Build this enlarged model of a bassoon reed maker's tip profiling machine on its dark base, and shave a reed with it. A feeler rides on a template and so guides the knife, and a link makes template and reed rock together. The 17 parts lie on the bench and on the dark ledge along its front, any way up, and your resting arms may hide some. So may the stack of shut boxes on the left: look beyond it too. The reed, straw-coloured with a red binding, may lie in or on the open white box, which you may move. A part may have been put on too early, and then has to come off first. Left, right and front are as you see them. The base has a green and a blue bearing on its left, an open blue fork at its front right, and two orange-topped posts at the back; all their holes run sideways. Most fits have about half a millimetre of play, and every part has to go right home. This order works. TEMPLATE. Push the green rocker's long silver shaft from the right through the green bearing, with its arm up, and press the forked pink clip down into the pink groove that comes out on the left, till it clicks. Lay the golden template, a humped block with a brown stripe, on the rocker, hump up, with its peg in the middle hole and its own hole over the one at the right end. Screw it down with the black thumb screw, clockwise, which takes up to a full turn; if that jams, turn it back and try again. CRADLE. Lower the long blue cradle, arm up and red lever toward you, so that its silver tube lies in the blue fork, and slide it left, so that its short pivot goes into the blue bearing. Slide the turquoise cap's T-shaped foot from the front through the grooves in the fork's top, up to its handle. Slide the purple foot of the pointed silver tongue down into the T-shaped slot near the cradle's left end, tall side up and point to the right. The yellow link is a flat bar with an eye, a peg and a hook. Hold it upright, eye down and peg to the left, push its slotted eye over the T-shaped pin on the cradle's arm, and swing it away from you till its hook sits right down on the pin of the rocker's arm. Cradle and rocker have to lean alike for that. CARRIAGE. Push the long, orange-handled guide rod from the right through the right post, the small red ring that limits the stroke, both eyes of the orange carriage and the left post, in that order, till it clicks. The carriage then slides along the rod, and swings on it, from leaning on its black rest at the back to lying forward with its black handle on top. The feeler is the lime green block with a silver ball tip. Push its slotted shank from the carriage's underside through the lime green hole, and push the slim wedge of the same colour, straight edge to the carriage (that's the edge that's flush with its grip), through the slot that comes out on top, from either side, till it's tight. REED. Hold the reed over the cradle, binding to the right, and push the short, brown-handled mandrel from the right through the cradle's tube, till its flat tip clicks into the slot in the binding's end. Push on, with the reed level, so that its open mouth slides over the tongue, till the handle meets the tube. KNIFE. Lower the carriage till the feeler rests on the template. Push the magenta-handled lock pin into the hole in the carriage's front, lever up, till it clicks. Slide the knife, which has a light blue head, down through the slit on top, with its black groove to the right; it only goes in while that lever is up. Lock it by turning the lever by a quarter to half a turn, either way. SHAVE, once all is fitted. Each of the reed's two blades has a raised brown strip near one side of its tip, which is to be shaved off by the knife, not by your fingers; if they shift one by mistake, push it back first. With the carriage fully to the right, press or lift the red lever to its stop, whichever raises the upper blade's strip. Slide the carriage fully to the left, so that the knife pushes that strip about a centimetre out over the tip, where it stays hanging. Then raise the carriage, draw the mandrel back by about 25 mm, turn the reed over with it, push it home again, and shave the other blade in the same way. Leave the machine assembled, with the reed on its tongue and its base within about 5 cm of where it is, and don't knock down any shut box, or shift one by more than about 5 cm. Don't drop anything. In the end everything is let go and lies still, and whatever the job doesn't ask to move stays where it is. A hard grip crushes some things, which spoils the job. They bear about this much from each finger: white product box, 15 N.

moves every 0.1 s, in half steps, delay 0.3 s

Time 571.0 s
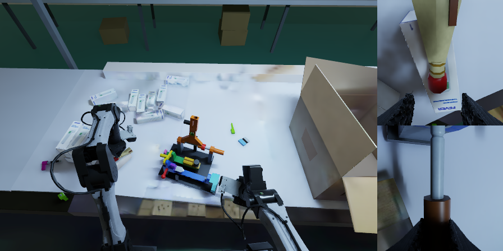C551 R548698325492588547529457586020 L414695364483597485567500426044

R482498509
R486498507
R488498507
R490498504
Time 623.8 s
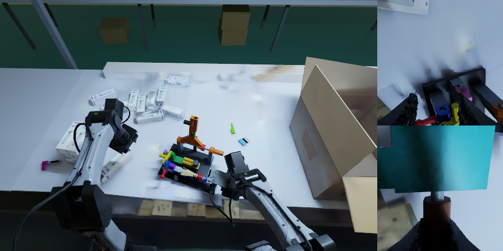C551 R538698327491595530531474591020 L437669360507596526549474583039

R499494514506500500500 L438482495507512514500
R499494514506500500500 L422486494505510514500
R499494514506500500500 L438486497505508512500
R499494514506500500500 L440494495503508512500
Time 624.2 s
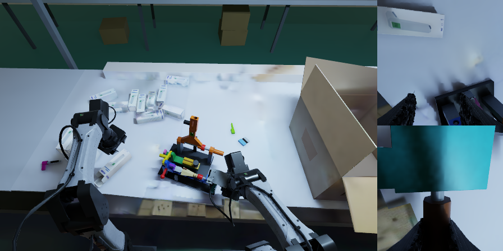C551 R538698327491595530531474591020 L425668359503596526552476582041

R499494514506500500500 L436502493498510510500
R499494514506500500500 L421510490496510510500
R499494514506500500500 L436508493496508508500
R499494514506500500500 L441510491496510508506
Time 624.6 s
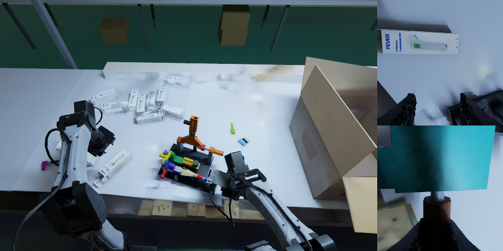C551 R538698327491595530531474591020 L414667356498597526555479581041

R499494514506500500500 L439510487496512508506
R499494514506500500500 L427514482494510508500
R499494514506502500500 L439510485494508506500
R499494514506500500500 L443514485494510506500
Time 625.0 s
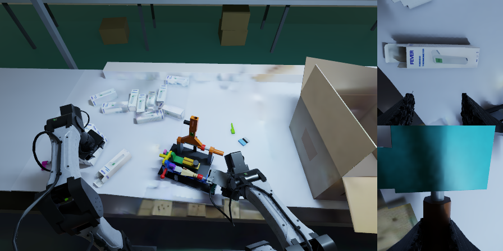C551 R538698327491595530531474591020 L403670353496597522557484581045

R499494514506500500500 L441516481494512504500
R499494514506500500500 L431520471492510504500
R499494514506500500500 L443516479494508502500
R499494514506502500500 L447516477492510502500
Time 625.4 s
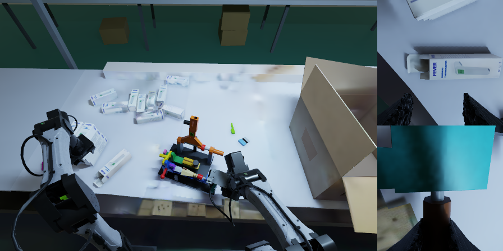C551 R538698327491595530531474591020 L393673349494598517559490580046

R499494514506502500500 L447518473492512502500
R499494514506502500500 L436522465492510500500
R499494514506502500500 L449518470494508500500
R499494514506500500500 L452520468494508500500
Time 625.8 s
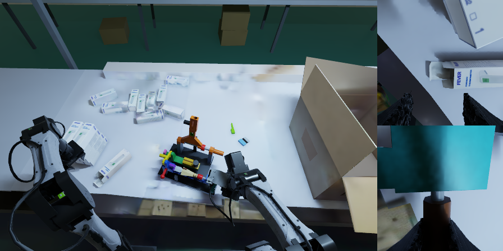C551 R538698327491595530531474592020 L383677344494599512561494579046

R499494514506502500500 L452520464494512498500
R499494514506502500500 L446526457492512498500
R499494514506502500500 L454522464492508498500
R499494514506502500500 L460524464494508498500
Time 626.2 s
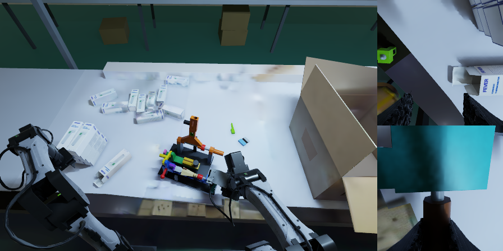C551 R538698327491595530531474592020 L375681337495600508563497578046

R499494514506502500500 L466520468496510498500
R499494514506502500500 L466522468496510496500
R499494514506502500500 L466524468496508496500
R499494514506502500500 L473522477496508496500
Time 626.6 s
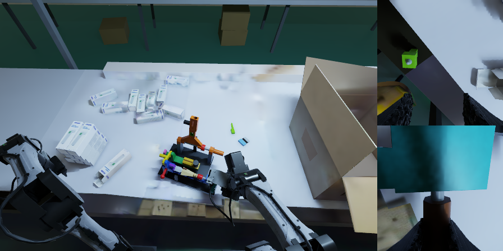C551 R538698327491595530531474592020 L367685330497600503564500576046

R499494514506502500500 L483520489498506498500
R499494514506502500500 L488518495
R499494514506502500500 L490518496
R499494514506502500500 L490524496
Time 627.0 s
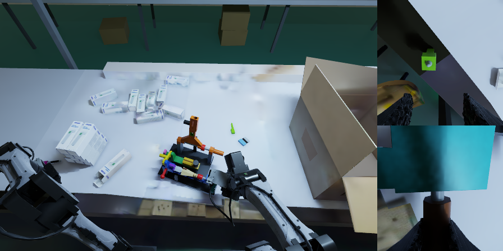C551 R538698327491595530531474592020 L362689324500600500566500575046

R499494514506502500500 L492528498
R499494514506502500500 L492532498500502500500
R499494514506500500500 L492532498
R499494514506500500500 L492526500
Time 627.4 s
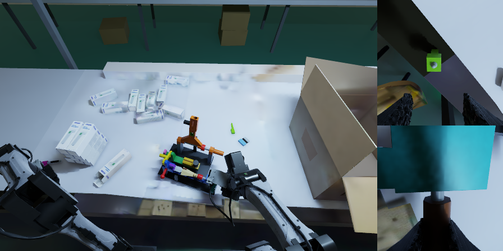C551 R538698327491595530531474592020 L361690323500600500567500574046

R499494514506502500500 L494522500
R499494514506502500500 L494518504
R499494514506502500500 L496516504
R499494514506502500500 L496516502
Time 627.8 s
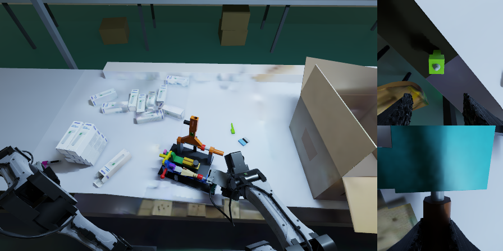C551 R538698327491595530531474592020 L361692322500600499568501574046

R499494514506502500500 L498514502
R499494514506500500500 L498510502
R499494514506502500500 L498504502
R499494514506502500500
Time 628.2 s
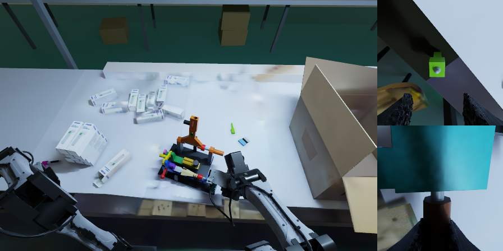C551 R538698327491595530531474592020 L361693322499600499568501573046

R499494514506502500500
R499494514506502500500
R499494514506502500500
R499494514506502500500
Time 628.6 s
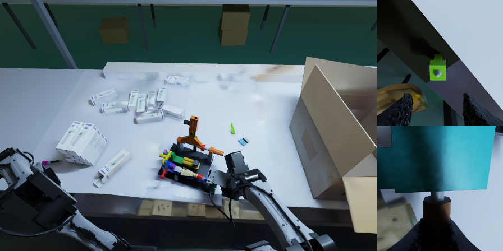C551 R538698327491595530531474592020 L360694322499600500568501573046

R499494514
R497494514504500500500
R497492514
R497494514502500500500
R495494514500500502500
R495494514
R495494516500500502500
R493494516
R493492516500500502500
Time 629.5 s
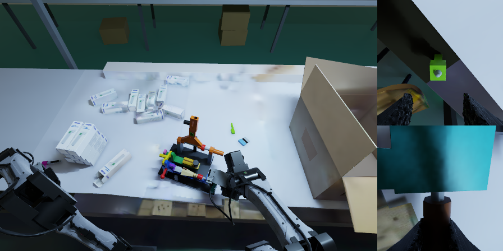C551 R538698327491596528531476592020 L360694322499600500568501573046

R493492516
R493492516500500504500
R491492516
R491492516502498504500
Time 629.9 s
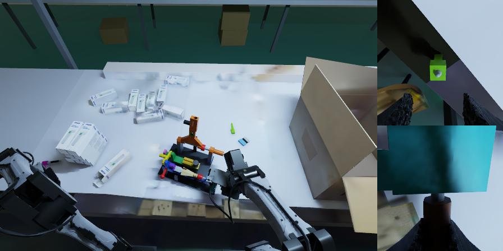C551 R538698327492596525531478592020 L360694322499600500568501573046

R491492518502498504500
R489492519500498506500
R489492519
R487492519502498506500
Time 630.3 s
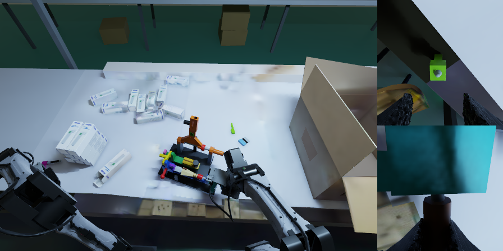C551 R538698327491597523531481593020 L360694322499600500568501573046

R487492519504498506500
R483492521504498506500
R481490523506498506500
R477490523508498508500
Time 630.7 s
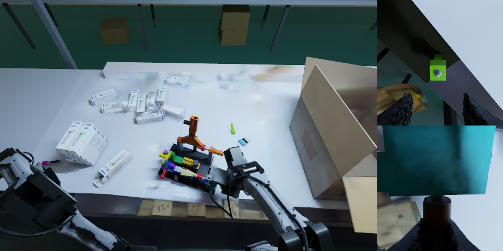C551 R538698327491597521531483593020 L360694322499600500568501573046

R475490525510498508500
R471488525510498508500
R469488528510498510500
R465488530510498510500
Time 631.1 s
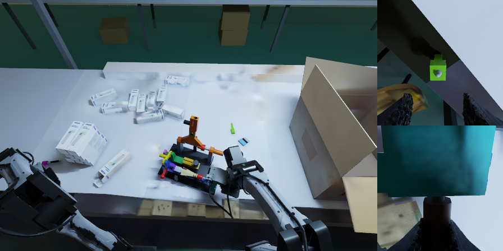C551 R537698327491598519531484594020 L360694322499600500568501573046

R463486530512498509500
R463486530512498509500
R467486528512498509500
R469486528512498509500
R471486527512498509500
R471486527512498509500
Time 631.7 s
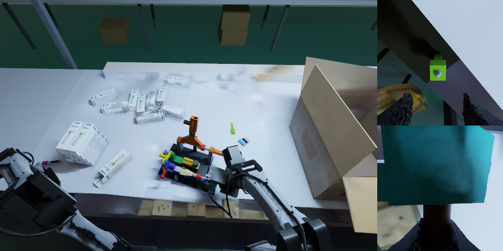C551 R537698328491598519531484594020 L360694322499600500568501573046

R471486527512498509500
R471486527512498509500
R471486527512498509500
R471486527512498509500
R471486527512498509500
R471486527512498509500
R471486527512498509500
R471486527512498509500
R473486525516496505500
R477486525520496501500
R479486525524496499500
R481484525526494497500
R481486525518494501500
R481486525510496508500
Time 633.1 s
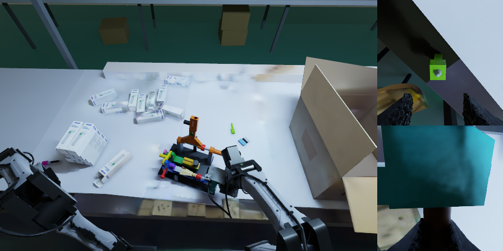C551 R536698328492598520531483594020 L360694322499600499568501573046

R481486525502496510500
R481486525497496512500
R481486525501496512500
R481486525506494510500
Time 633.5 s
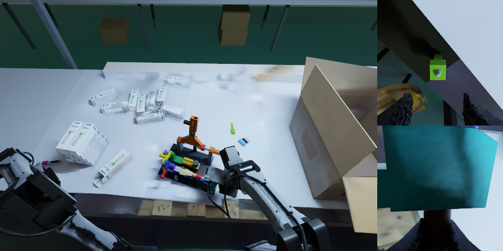C551 R536698328494598520530482594020 L360694322499600499568501573046

R481486525516494507500
R481486525522496505500
R481486525522496505500
R481486525522496505500
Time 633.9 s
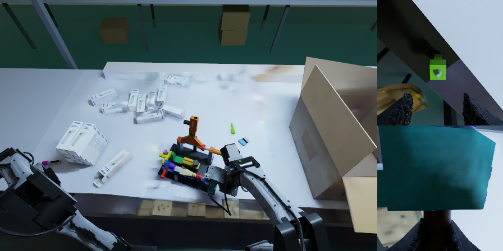C551 R536698328493598516530487594020 L360694322499600499568501573046

R481486525522496505500
R481486525522496505500
R481486525522496505500
R481486525520496505500
R481486525520496505500
R481486525520496505500
R481486525520496505500
R481486525520496505500
R481486525520496505500
R481486525520496505500
R481486525520496505500
R485488523518496503490
R489490521514496501490
R493490518510498500490
R497492516506498498490
R501494514504498496490
R505496512500500494490
R505496512500500494519
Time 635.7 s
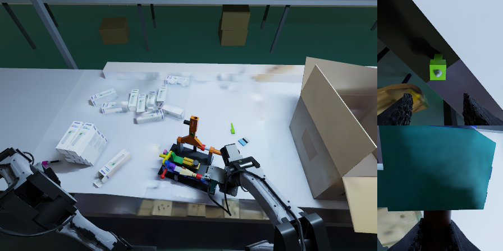C551 R536698328493598516530487594020 L360694322499600499568501573046

R503496512502498496519
R506498508502500494513
R527516487493508486500
R533518484493512484500
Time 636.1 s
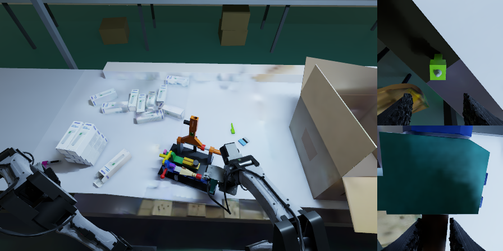C551 R534697330491598517528486595031 L360694322499600499568501573046

R535518484491512484500
R545518480493512484500
R557516477495512486500
R553516473500508492500
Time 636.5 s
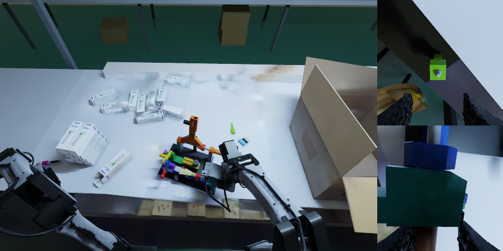C551 R532695331487597519525485596038 L360694322499600499568501573046

R555516473502506496500
R557516471504504496500
R557518471504504494500
R559522471504504492500
R561524471504506492500
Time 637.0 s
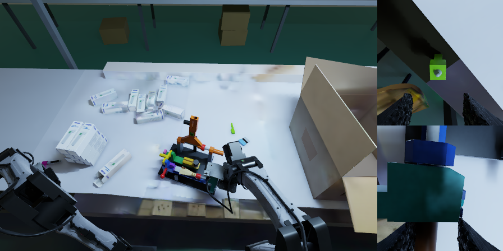C551 R532695331480596522526483595038 L360694322499600499568501573046

R561526471504506492500
R563526469504506490500
R561528469504506490500
R556534463500506492500
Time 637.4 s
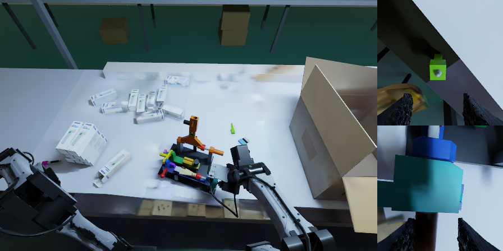C551 R533694331471592528526479594038 L360694322499600499568501573046

R543548446490502496500
R529558431482498503500
R518556425478496507500
R512554423479496511500
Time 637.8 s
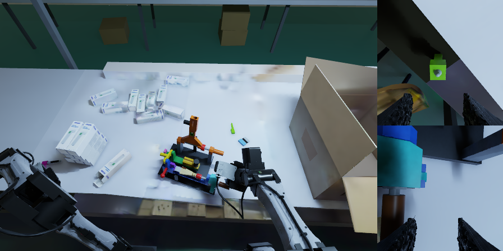C551 R539690337471585544529464589038 L360694322499600499568501573046

R508554422479494513500
R506556422479494515500
R504556422479494515500
R500556422479494517500
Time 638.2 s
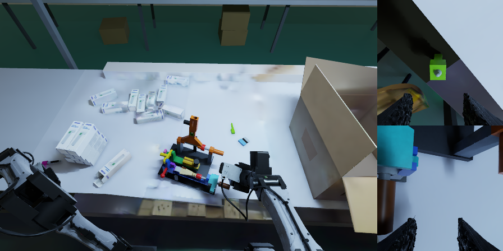C551 R543690337468581550528458586038 L360694322499600499568501573046

R498556422479494519500
R496556424479494519500
R494556426479492521500
R492554426479492521500
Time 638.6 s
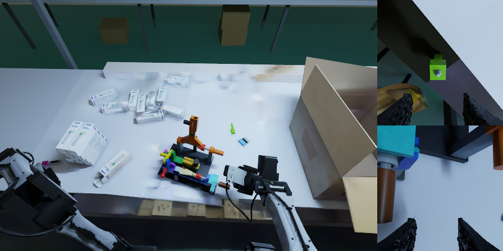C551 R545690336462575554529454584038 L360694322499600499568501573046

R490554426479492523500
R486554427479492523500
R482554427475494521500
R479554429471496517500
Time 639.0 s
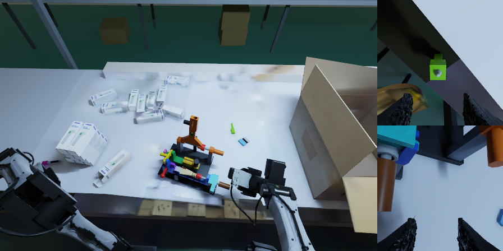C551 R547690335456569557529450582038 L360694322499600499568501573046

R477554429469498516500
R479558429465500514500
R481560429465502514500
R483552435467502512500
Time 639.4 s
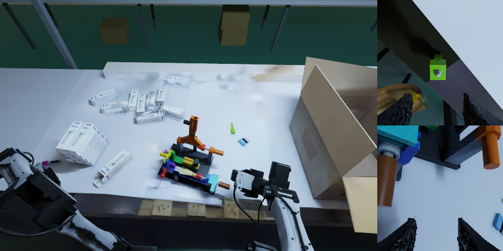C551 R548689335452565559528447580038 L360694322499600499568501573046

R485540445471502511500
R488528457474500509500
R490522464478500507500
R491518470480500507500
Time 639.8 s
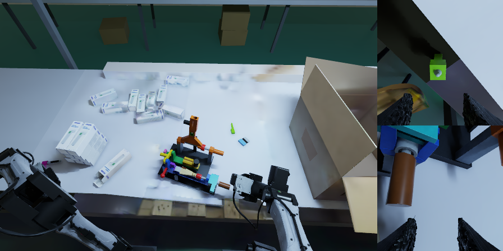C551 R547694331450566556529452583038 L360694322499600499568501573046

R491514476484500505500
R495510482488500503500
R498506490494500502500
R498504496
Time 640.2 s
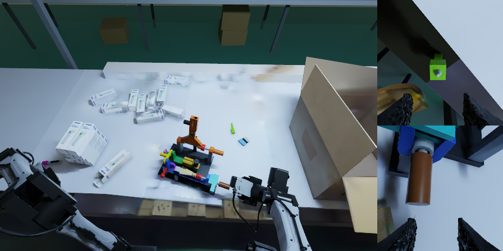C551 R546696328449569552530458586038 L360694322499600499568501573046

hold
R500502502500500500462
R500502502500500500462
R500500502500500500485
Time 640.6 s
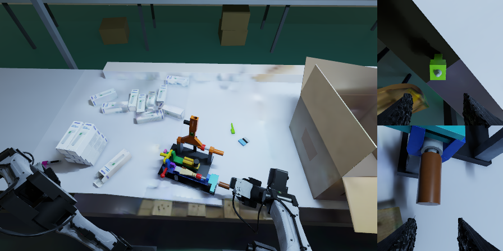C551 R545696326448570549530461587038 L360694322499600499568501573046

hold
hold
hold
R496502502
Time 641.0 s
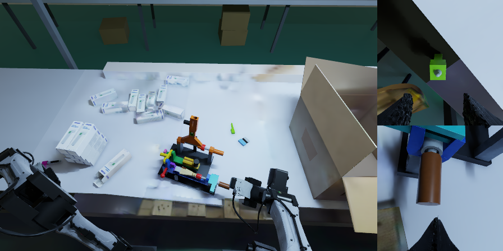C551 R545696326448570549531461587000 L360694322499600499568501573046

R494504502
R492506504
R490506506
R492502508
R498500510
R503500512
R502500510
R502500510
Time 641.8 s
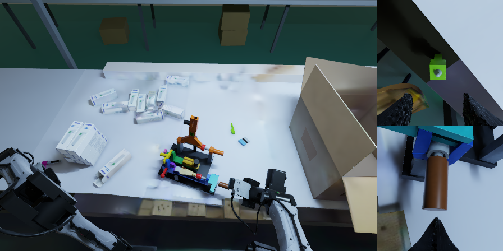C551 R544697326447570548530463588000 L360694322499600499568501573046

R502500508
R504500508
R504500506
R504502504
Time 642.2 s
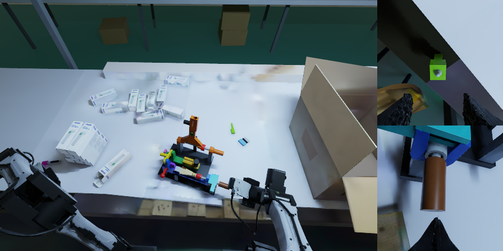C551 R544697326447570548531463588000 L360694322499600499568501573046

R504502502
hold
hold
hold
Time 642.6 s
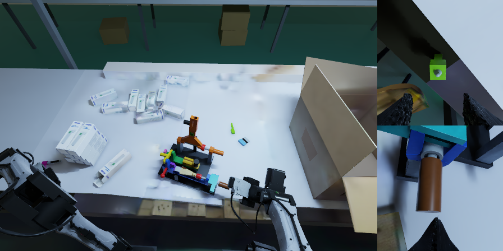C551 R544697327448569549531462587000 L360694322499600499568501573046

hold
hold
R498500500498500500500
hold
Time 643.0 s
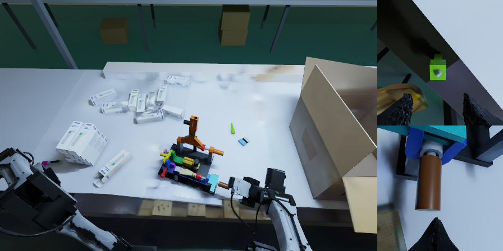C551 R544697327448570550531462587000 L360694322499600499568501573046

R498500500496500502500
hold
R496498502496500502500
R496494502496500502500
R496494502
R498492504496500502500
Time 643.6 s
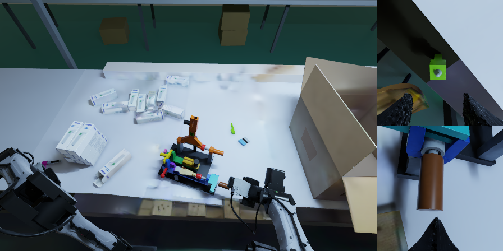C551 R544698327448571548531463587000 L360694322499600499568501573046

R498492506
R498492506496500502500
R498492504
R498494504
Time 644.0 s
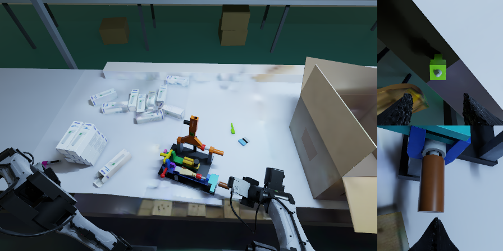C551 R544698327448571547532465588000 L360694322499600499568501573046

R498498500496500502500
R496500500
R498500500494500502500
R498500502
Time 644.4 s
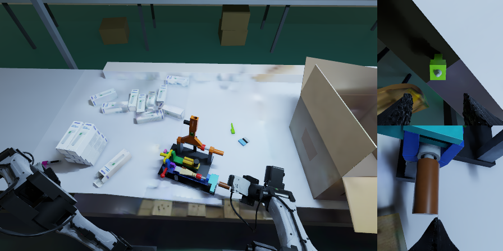C551 R544697328447571547532466588000 L360694322499600499568501573046

R498500502
R498500500496500500500
R498498500
R498500502
